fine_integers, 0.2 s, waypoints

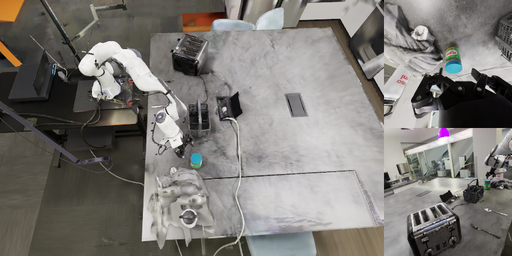R 578 -623 166, 42 -30 -86, 59 81 1, 87. Camera 551 -1101 1447, 4 45 -89, 100 -9 0
57792,-62280,16584,8177,24923,-2135,8735

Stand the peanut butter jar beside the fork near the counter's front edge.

58218,-62691,16299,8288,25044,-2244,8742
